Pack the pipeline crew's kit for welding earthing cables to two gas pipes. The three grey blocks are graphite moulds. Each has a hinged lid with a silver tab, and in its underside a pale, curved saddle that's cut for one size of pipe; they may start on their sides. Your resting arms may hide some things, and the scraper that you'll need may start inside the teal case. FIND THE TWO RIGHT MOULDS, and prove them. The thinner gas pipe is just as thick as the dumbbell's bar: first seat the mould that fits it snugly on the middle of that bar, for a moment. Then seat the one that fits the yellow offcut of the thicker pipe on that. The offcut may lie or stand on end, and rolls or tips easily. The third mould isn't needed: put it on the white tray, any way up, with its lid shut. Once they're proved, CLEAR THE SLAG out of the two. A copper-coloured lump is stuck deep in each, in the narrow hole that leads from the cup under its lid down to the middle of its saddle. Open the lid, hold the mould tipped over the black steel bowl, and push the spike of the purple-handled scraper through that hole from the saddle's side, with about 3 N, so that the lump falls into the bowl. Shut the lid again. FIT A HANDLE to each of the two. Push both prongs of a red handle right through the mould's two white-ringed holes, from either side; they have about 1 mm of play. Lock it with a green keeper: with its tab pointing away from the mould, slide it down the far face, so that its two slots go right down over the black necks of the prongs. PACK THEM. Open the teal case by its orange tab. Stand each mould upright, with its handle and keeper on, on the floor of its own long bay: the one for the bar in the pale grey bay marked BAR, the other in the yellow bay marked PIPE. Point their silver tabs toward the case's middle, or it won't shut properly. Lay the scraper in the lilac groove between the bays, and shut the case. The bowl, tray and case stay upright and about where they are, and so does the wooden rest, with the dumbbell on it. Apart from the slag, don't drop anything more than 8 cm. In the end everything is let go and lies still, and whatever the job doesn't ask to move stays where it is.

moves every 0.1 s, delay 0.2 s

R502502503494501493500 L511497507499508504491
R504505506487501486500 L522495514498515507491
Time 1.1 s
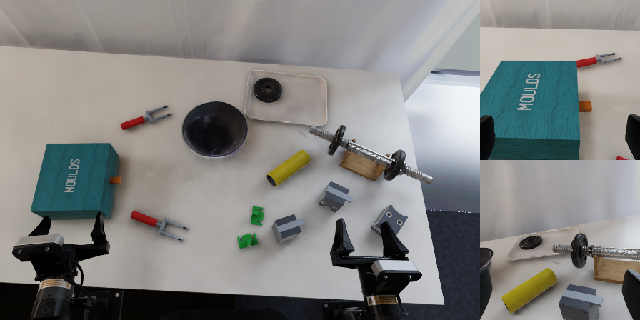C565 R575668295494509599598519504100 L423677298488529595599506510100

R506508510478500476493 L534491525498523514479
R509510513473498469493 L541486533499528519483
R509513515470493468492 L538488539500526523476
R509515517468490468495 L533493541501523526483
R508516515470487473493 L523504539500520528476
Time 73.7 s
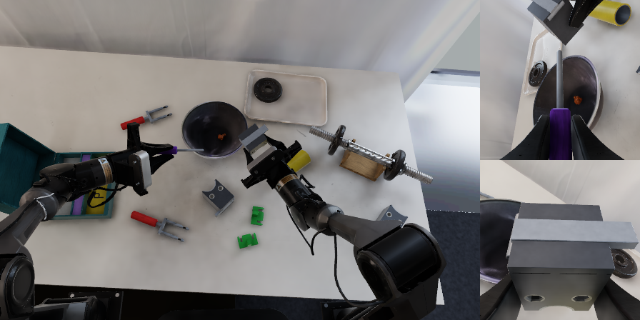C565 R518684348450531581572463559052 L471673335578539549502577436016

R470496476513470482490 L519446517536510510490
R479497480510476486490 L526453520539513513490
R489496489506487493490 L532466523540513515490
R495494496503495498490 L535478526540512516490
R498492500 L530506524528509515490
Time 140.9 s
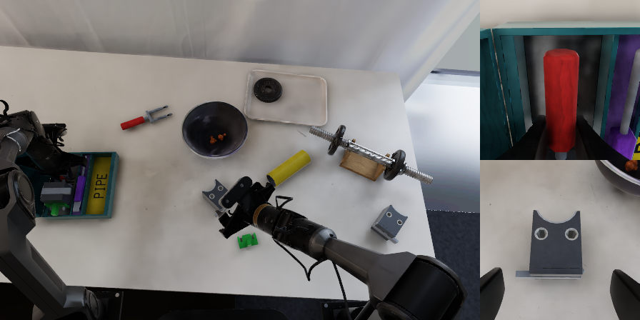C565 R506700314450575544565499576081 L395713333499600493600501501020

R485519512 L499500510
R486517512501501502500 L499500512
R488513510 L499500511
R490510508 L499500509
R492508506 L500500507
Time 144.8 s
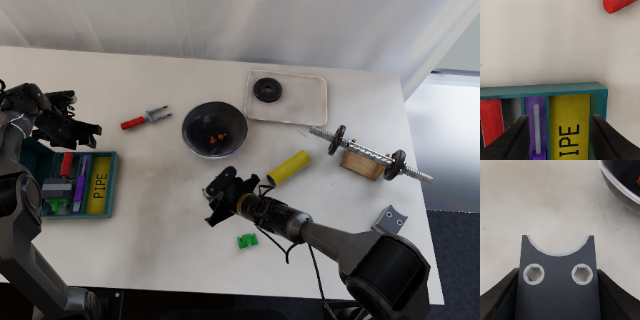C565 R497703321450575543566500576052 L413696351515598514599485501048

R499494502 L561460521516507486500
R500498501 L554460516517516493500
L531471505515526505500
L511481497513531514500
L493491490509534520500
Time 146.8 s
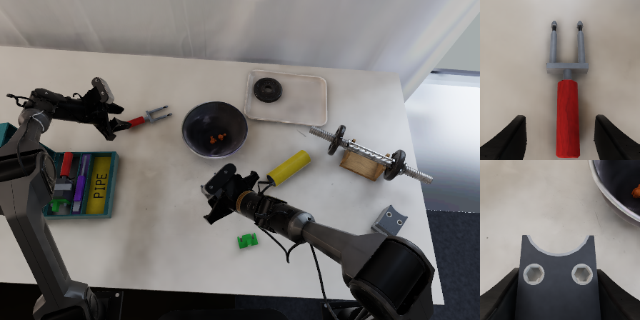C565 R497700322449573545566500575052 L429709379560571537549504413051

L508493492499503495500
L507494492498503495500
L506495493499502496500
L503496496
L502498498
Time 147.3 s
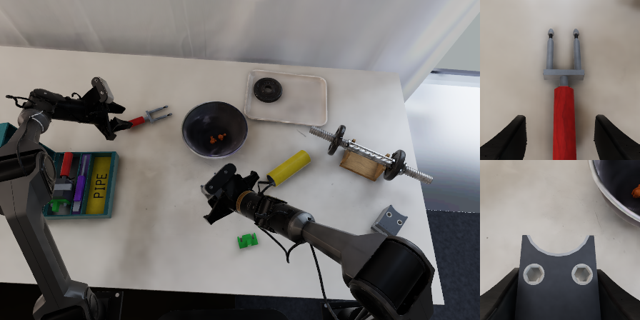C565 R497700322449573545566500575052 L431708378563569536547502412051

L501498498
L501499499
L500499499
hold
hold
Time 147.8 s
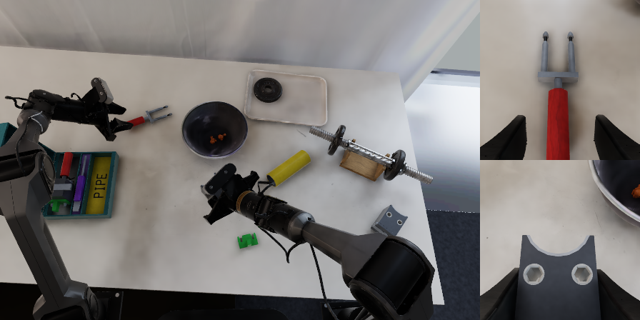C565 R497700322449573545566500575052 L432708377564568535547501412051

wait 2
L506507505
L511513508500500499500
L512515509
L512517510
L511516510
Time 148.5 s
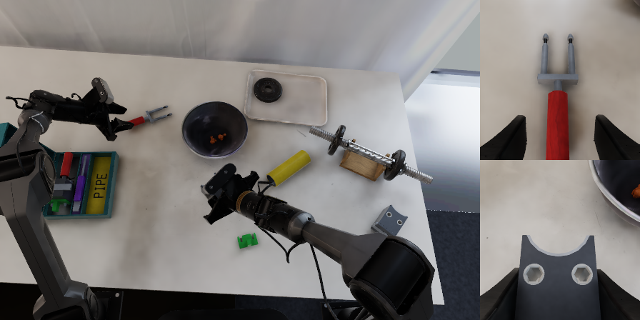C565 R497700322449573545566500575052 L433709378565568535547501412051

L509515510
L507512508
L506511507
L506510507
L506511508
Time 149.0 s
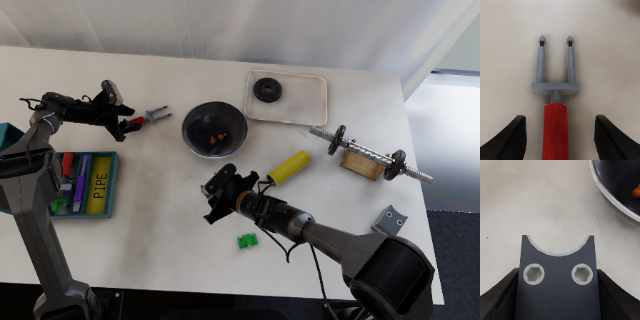C565 R497700322449573545566500575052 L437713379565567535547500412051

L506511508
L506511507
L504509506
L502507505
L501505505
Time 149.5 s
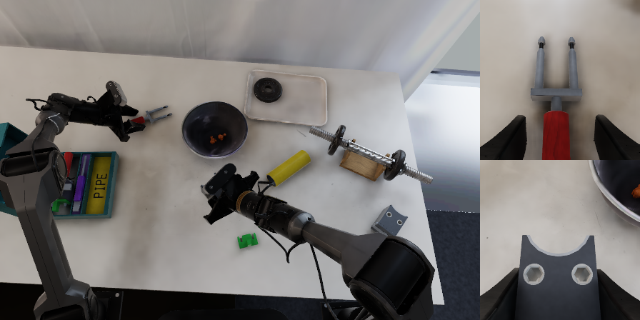C565 R497700322449573545566500575052 L439715381565567535547500412051

L501505504
L501505504501500500460
L501505503500500500460
L501503502500500500464
L501501501500500500481
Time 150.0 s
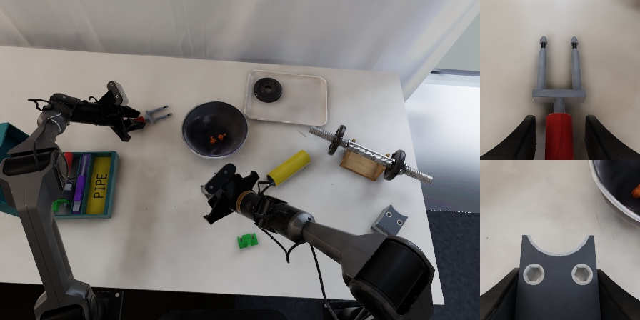C565 R497700322449573545566500575052 L439716381565567535547501412037

L501501500500500500481
L500501500500500500482
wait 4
R505491507500505502490 L500487500
R510483514499510504490 L499474500500499501490
R523469527497521508490 L488465494498494513490
R535458537494530512490 L477456489498488524490
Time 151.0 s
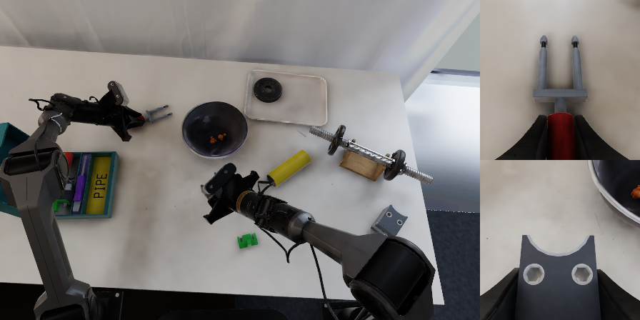C565 R497699323449573546566500575052 L439716382565567535547500412020

R544462538488536514490 L465462486501483533490
R547471534482538515490 L457473485505481537490
R542485525476536517490 L457480487512483538490
R536494518473534518490 L459480490517486539490
R525499512471529521490 L479469497527496534490
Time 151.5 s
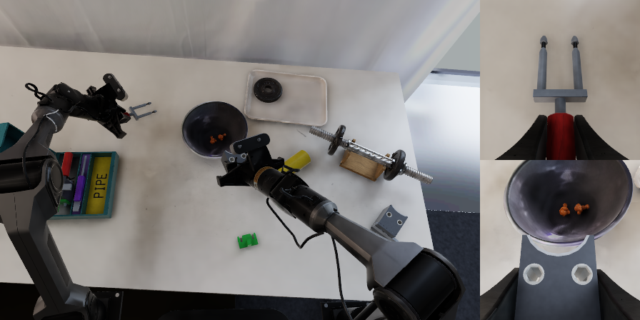C565 R509686335458570557588517544052 L430706378535584542557516419020

R516500509470526523490 L499458502534504528490
R506500508469521527490 L530453501536515517490
R498499507469518530490 L552452498535521508490
R491495511471515533490 L568458489529527499490
R487491514472513535490 L575464481524530493490
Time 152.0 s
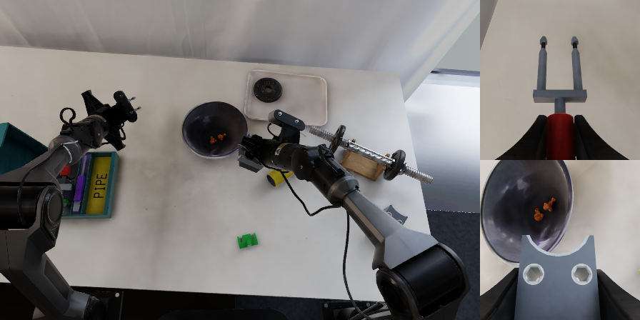C565 R519682341456578545583554487052 L426698374499569573541567437020

R486493521474512537490 L575470470517529488490
R487496526475511538490 L573473464513528487490
R490502526479509533490 L569477456509527485490
R494505523483507527490 L567479451506527485490
R496503512490503517490 L558482452503524485490
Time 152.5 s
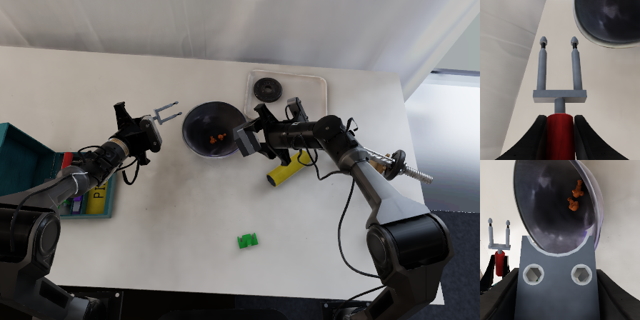C565 R515680350429563533543575450052 L455689363535548580525578443020

R496499504495501510490 L550484455502522487490
R496496499498499506490 L537485470501515490490
R497496498498499504490 L529486484501509493490
R497497497498499504490 L523488496502504496490
R498498497498499503490 L521488502502501497490
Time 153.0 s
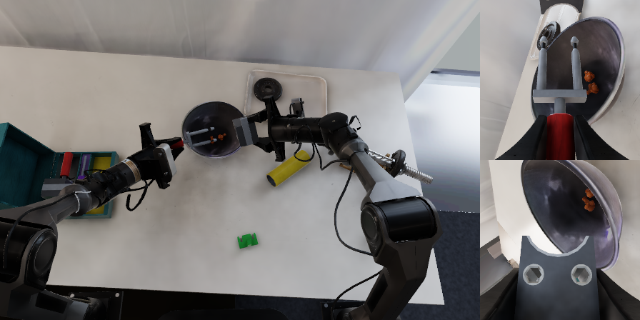C565 R514682355422553532527575440052 L474686347563540567520575437020

R498499498498499503490 L513488504503500498490
L505491504
L501493503
L500494503
L500494502
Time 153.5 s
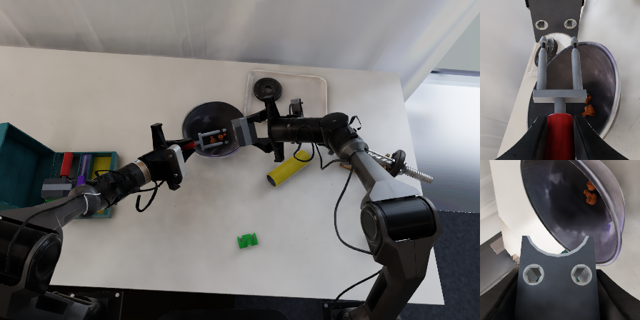C565 R513681354420552530525575439052 L482684346566538565520575436020

L500494502
L500495502
L500495501
L500496501
L500496500
L500496500
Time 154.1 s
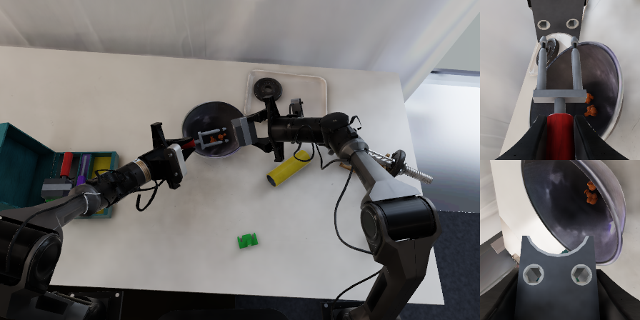C565 R513681355420551530525575439052 L482683346566537565520575437020

L500497500
L501497500
L501498500
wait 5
L503501501499500499490
L505502502499500497490
L505502502499500497490
L507505502499500496490
L508509502498501497490
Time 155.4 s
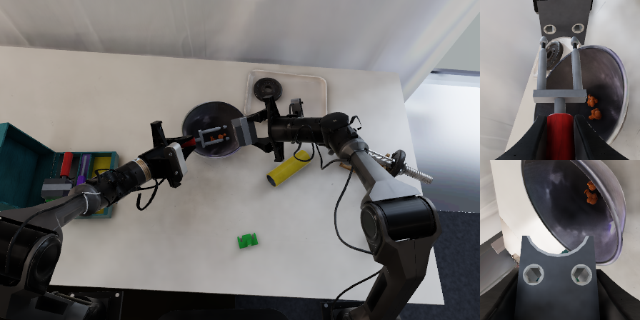C565 R513681355420551530525575439052 L482682347567535566522576438020

L507510501498501498490
L504508500
L502507500
L504507501
L507507501
